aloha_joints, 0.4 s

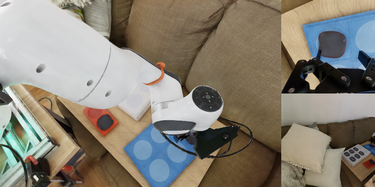R joints -49 78 4 -69 -6 151 -117, 493 -507 235, 5 -4 -100, -95 30 -6, 87. Camera 278 -518 880, 30 42 -86, 70 -71 -11
[-0.859, 1.366, 0.075, -1.201, -0.101, 2.635, -2.038, 0.99]

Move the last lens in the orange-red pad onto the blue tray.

[-0.872, 1.134, 0.058, -1.669, -0.127, 2.852, -2.046, 1.00]
